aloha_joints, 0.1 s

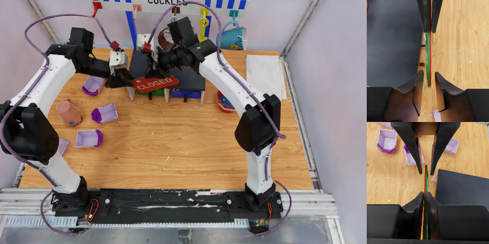R joints 34 117 115 -39 -47 -43, 380 78 252, 1 90 -44, 98 6 17, 5. L joints -6 102 91 -55 57 73, 384 140 209, 13 -86 -49, -98 -6 -16, 21. Camera -112 -39 855, 46 -1 -89, 0 -100 2
[-0.106, 1.773, 1.591, -0.953, 0.999, 1.273, 0.24, 0.587, 2.040, 2.012, -0.677, -0.826, -0.758, 0.06]

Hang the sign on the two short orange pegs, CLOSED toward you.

[-0.106, 1.773, 1.591, -0.952, 0.999, 1.273, 0.24, 0.588, 2.042, 2.007, -0.689, -0.809, -0.753, 0.00]
